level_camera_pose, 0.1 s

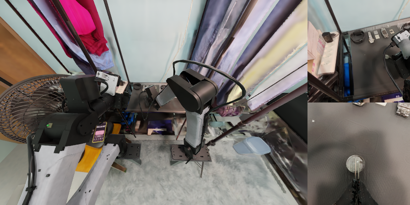R -51 532 478, -30 65 70, 92 0 40, 4. L -177 284 303, 6 43 90, 97 19 -16, 94. Camera 564, -1 77 64, 100 2 0
R487633370470565570592500540004 L456571326506543590597519484094

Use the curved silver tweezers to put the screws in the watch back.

R487633370470565570592500540006
